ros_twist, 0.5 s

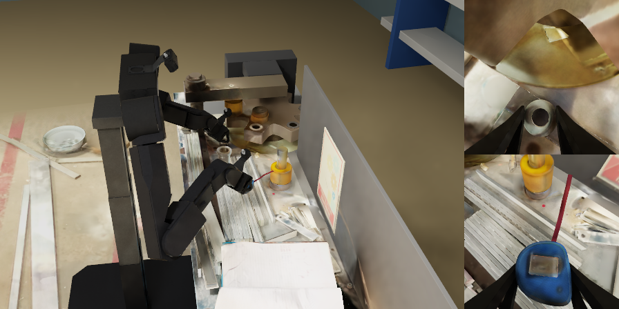R 320 -84 145, 51 44 -74, 65 -76 -1, 53. L 314 394 33, 50 31 -81, 54 -84 1, 36. Camera 68 -1545 1286, 12 82 -56, 99 -14 0

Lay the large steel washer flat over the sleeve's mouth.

right_twist: {linear: {x: 0.016, y: -0.112, z: 0.054}, angular: {x: -0.01, y: 0.01, z: -0.39}}
right_gripper: {position: 0.012}
left_twist: {linear: {x: -0.010, y: -0.061, z: 0.066}, angular: {x: 0.01, y: -0.01, z: -0.22}}
left_gripper: {position: 0.000}
